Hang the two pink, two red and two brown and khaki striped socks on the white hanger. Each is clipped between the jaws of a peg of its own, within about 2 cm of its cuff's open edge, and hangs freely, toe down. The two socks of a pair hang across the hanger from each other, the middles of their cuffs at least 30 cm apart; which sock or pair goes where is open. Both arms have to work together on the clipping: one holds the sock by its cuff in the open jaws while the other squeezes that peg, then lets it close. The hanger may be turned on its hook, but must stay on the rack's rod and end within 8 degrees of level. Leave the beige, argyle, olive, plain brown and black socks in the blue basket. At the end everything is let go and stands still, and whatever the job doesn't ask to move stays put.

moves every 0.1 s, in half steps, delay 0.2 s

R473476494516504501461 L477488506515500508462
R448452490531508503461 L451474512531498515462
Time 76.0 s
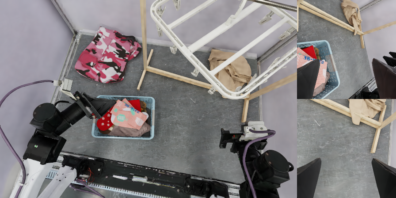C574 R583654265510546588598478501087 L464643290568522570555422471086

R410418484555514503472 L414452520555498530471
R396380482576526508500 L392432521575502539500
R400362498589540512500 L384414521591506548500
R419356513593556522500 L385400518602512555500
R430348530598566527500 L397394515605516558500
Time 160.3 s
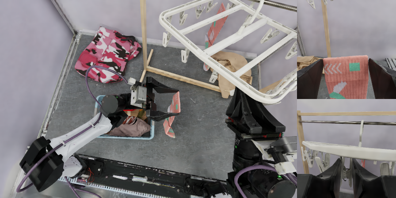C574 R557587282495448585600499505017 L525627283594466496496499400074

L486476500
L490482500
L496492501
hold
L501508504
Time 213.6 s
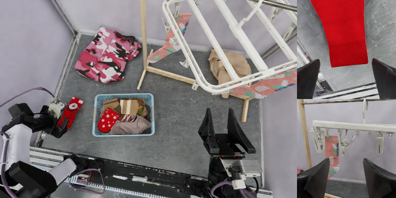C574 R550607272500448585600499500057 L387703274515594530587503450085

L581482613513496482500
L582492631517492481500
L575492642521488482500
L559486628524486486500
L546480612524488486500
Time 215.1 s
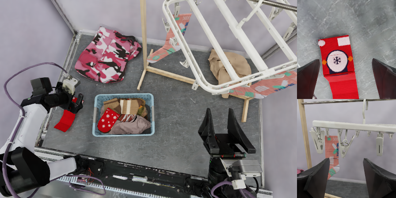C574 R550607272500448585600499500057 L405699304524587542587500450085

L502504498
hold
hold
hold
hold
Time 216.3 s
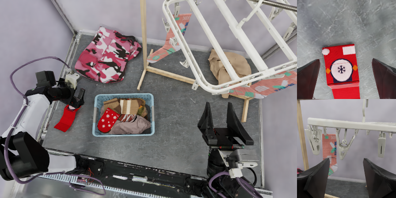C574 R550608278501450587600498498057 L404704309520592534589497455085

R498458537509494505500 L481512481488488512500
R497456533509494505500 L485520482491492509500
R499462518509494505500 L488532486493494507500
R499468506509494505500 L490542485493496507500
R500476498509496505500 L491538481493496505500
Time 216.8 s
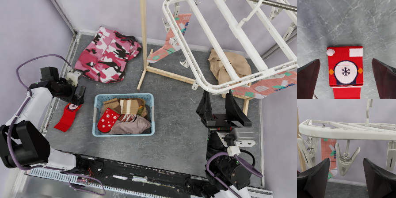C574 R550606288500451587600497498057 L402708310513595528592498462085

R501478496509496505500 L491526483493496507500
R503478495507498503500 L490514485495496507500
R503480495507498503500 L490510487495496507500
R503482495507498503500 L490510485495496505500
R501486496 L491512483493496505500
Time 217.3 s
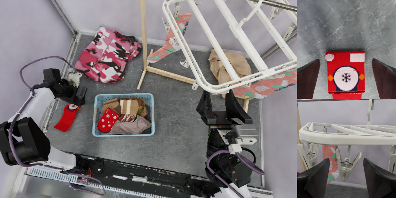C574 R549604289499450587600498500057 L402711310513595527593498462085

R502490498 L491510483493498505500
R500496498 L494508487495498505500
L496506490
L499504494
hold
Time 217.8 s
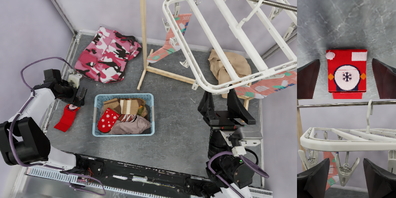C574 R550602288499448585600500501057 L401712308510596525593500463085

hold
hold
R501498504498500498491 L502500502
R503496506498500498491 L504502501500502502500
R503494506498500498481 L504502501
R503500506498500498487 L504502501
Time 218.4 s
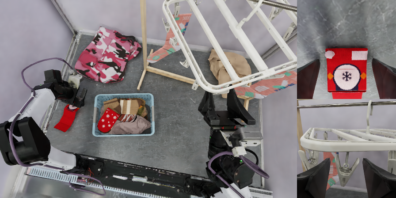C574 R550601288499447585600500501052 L400713307509597524593500464085

R501506508496500499483 L502502502502500502469
R501510508494500499491 L498502502502500502469
R501510508494500499472 L498500502502500502477
R501510508494500499477 L498498502502500502489
R503510506496502499483 L500498502502500502489
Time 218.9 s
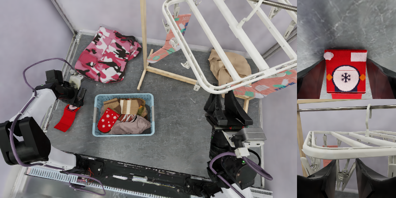C574 R550600288499446584600500501027 L401713307509597524593501463066

R501508506496502499489 L498498502502500500489
R503506506496502499489
R503506504496502499489
R503504504 L500468502
R502502502 L500440502
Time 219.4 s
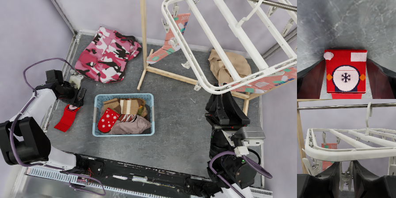C574 R550601288499448585600499501019 L401713307508597524593501463066

L500400502506500499490
L501362506512500496490
L505322507521498493490
L510302498526498488490
L516296487527498481490
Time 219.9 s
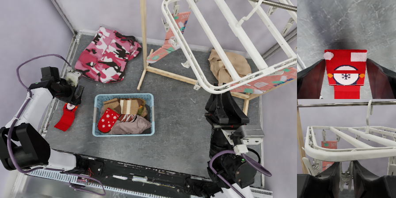C574 R550601289499449586600499501019 L401703309508596528593503463066

L519296481527496479490
L519300479525496478490
L522304476524496476490
L524306474524498474490
L526306472524498474490
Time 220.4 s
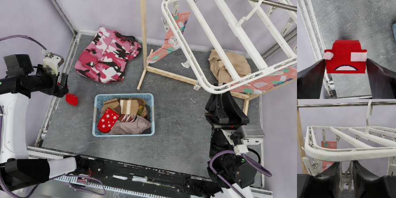C574 R550601289499449586600499501019 L401665312511586549594508466066

L550316468527504469490
L574334468527510463490
L626402464524526450490
L666452463523538442490
L700488462526548437490
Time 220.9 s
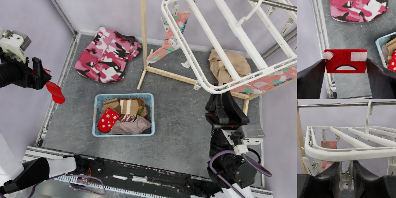C574 R550601289499449586600499501019 L406627311519569569594506467066

L712474468540552437490
L706452481553550437490
L701444492556550434490
L698442499556548434490
L696442499556548434490
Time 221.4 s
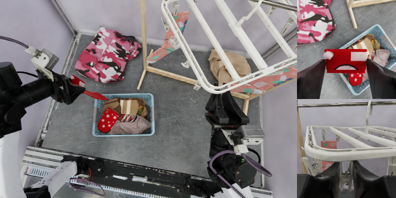C574 R550601289499449586600499501019 L441632301558549565580481443066

L694436495556546432490
L689426492558546432490
L686418488560544430490
L685420489559544428490
L686428486559542428490
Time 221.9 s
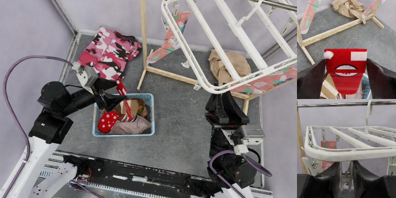C574 R550601289499449586600499500019 L479635297587512548549474417066

L686430482559542424490
L685428476559540424490
L678424471556540422490
L654406475550528431490
L618388481541516443490
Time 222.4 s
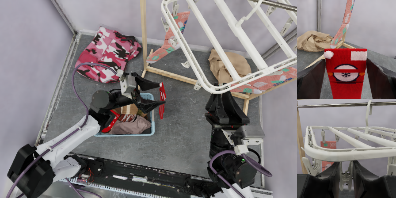C574 R550601289499448586600499500019 L518638294595476518514482403066

L591382487531504456490
L587398498521498468490
L581436509509494482490
L574466517503492493490
L548484523498490498490
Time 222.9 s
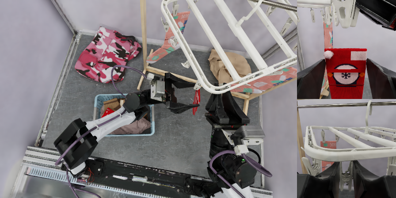C574 R550601289499448586600499500019 L545625289586448496496501400066

L526488524498490500490
L512492522498490500490
L509492521500492500490
L507490519500492500490
L507488517500492498490
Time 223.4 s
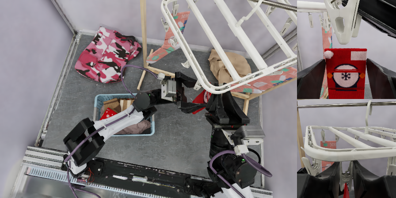C574 R550601289499448586600499500019 L550624289586449498497500400066

L506490515500494498490
L504496512
L503502508
L503504504
hold
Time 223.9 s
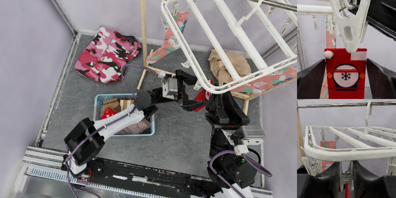C574 R550601289499448586600499500019 L551623292585448500500500400066

hold
L498496498
L498496498
L498496498
L498496498
L498496498
L498496498
hold
L493490497
L489484498
L489484498
L491484495
L491480493
L491476493
L491472493
L491466493
L491460491
L491456491
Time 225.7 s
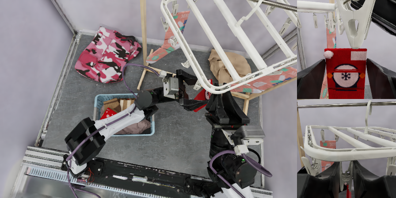C574 R550601289499448586600499500019 L551624292586449501501499400066

L490456489
L490454489
L490456489
L488458490
L486460490
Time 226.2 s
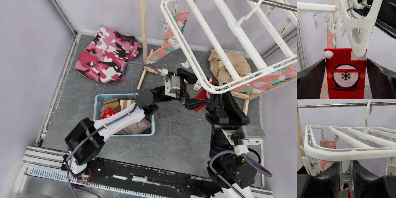C574 R550601289499448586600499500019 L552622293586450501501498400066

L484464490
L484464490
L486462488
L486464488
L491474491
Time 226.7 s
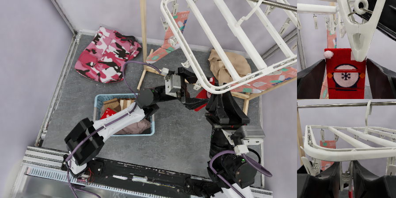C574 R550601289499448586600499500019 L552621293586450501501498400066

L495492497
L502508502
L504514501
L504514501
L504514501
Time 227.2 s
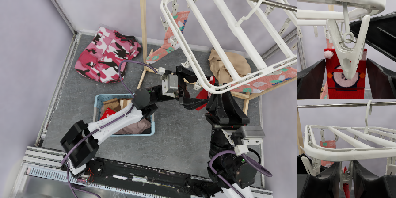C574 R550601289499448586600499500019 L550616291585447500500501400066

L504512501
L504512501
L504512501
L505512503
L505512503
R500502500500500500528 L505510503
R500502500500500500528 L505510503
R500502500500500500524 L505510503
L505510503
L504510501
L502506502
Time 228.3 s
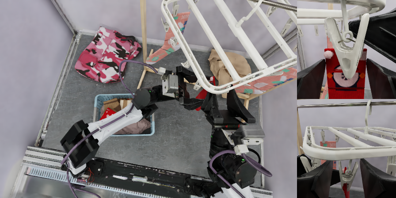C574 R550601289500449586600499500046 L550616291585447500500501400066

hold
hold
hold
R500504478
R501510455
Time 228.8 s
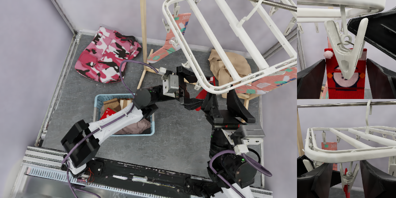C574 R550601289500449586600499500046 L550617291585448500500500400066

R500520425498500500500 L500502502500500500520
R499534407494500499500 L500502502500500500520
R496550401488500498500 L500500500500500500518
R499566407481502495500
R499570429477504494500 L477502498
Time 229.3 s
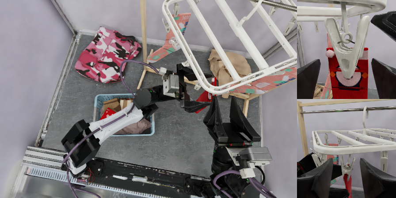C574 R551600276500445584600502502046 L550617291586448500500500400085

R500568447476506492500 L453510499
R499562482478508489500 L423516498501500506500
R498556502480510487500 L394498495505500505500
R500544510484508488500 L370466486511500504500
R496536511488504490500 L363448478514502502500
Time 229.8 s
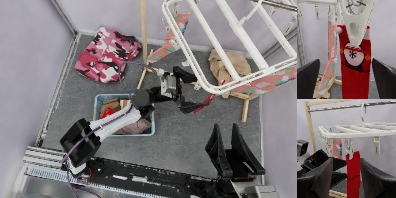C574 R551604261500448585600505503046 L547627293589454503500495400085

R493532509488502490500 L382456472514504502500
R491530509491500491500 L407474474511506504500
R491526508493500493500 L446488476509506503500
R495516505495500495500 L472494478505506503500
R496506501 L485490480504504501500
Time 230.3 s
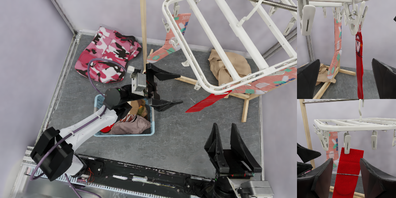C574 R552608262501452588600501500046 L526623294591458503502498400085

L487486484
R500494498 L487486484
R500494498 L488486486
R500494498 L488484488
R500494498 L493488493
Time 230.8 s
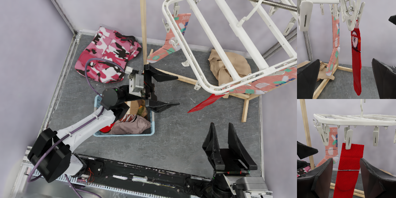C574 R551610262500454589600499499046 L524624292591460501500498400085

R500494498
R502494498 L501508504
R502494498 L501510506
R502494498 L501508504
R502494498 L501506504
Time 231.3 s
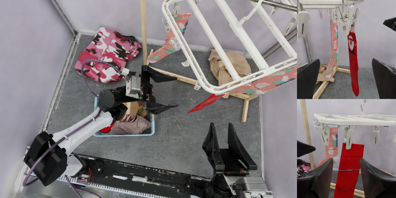C574 R551610262500454589600499500046 L523621290591459500500500400085

R502494498 L501504504
R502494498 L503504504
R502494498 L503504504
R502494498 L502502502
R502494498
R502496500 L466502505498492502462
R500496500 L433502509499482504462
R500496500 L378498511497470507472
R500496500 L341478509501460506500
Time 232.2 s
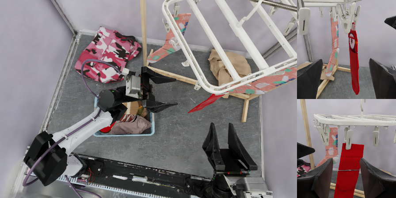C574 R551610262500454589600499500046 L521624291592460502501498400063

R470498517500508502500 L323468506503456508500
R441500534498518502500 L321476510502454510500
R396506561494534501500 L328494513496456513500
R379512578492550501500 L335514516491458518500
R395502590491558506500 L336524516487460518500
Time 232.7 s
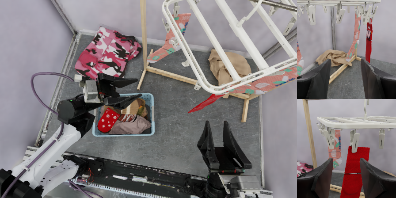C574 R544609265501454589600500499046 L488619294589463528529499404048

R418490592492560511500 L338524514485460519500
R453480601491558518500 L338524510484462517500
R465478613491556518500 L339524508484466515500
R471502636487554508500 L343524507482468513500
R476522654482556499500 L349522506482470511500
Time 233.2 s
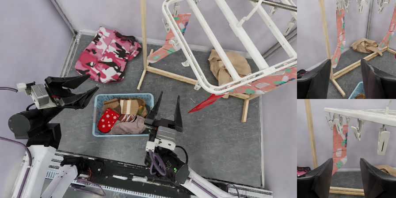C574 R515610287525461588596498472046 L451618299576472558561501421048

R482528630483548493500 L383514501485480508500
R488524601482538489500 L413504498491488508500
R496518553484524486500 L461494496495498507500
R506508523486514488500 L491484493501504506500
R510506511488508488500 L507478493505506505500
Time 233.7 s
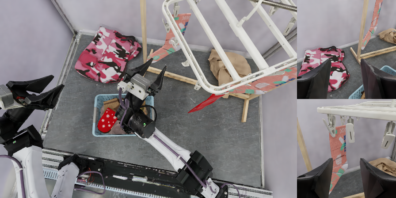C574 R508612312552466578584503445046 L422624301561482577578497438048

R508506509490506487500 L505480495505504503500
R508506511492504489500 L504482497
R506506511492504491500 L504480497
R506506511494504491500 L502482500
R503506508495502493500 L500488500
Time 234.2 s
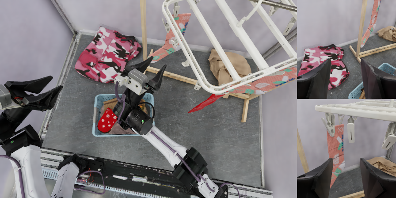C574 R509612313555468577582500442046 L422623300563484576577498436048

R499504506497500494500 L500496502
R495504505
R494504503
R496504501
R496502501
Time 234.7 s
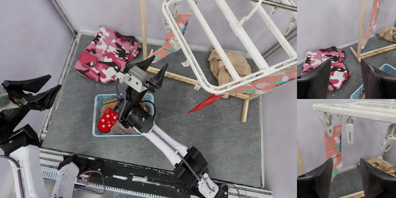C574 R510612314555468577581497441046 L422621300563483575577501436048

hold
hold
hold
R517492518504504499516
R538484536508508499516
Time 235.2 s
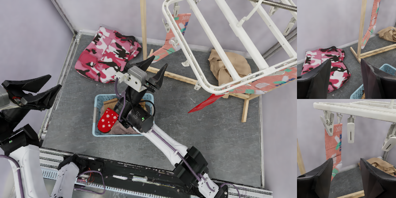C574 R510612314555468577581496441046 L422621300563483575577500436048

R558478558512510498512
R570472572514512500500
R564472573512506500500
R554472572510500498500
R538478563506496499500
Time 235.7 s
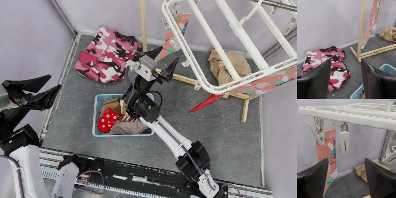C574 R519611322560466572576497435062 L422621300563483575577500436048

R531476556506494499500
R516474534506494501460
R503476518506494501460
R495480507507494503461
R494480501507496503488
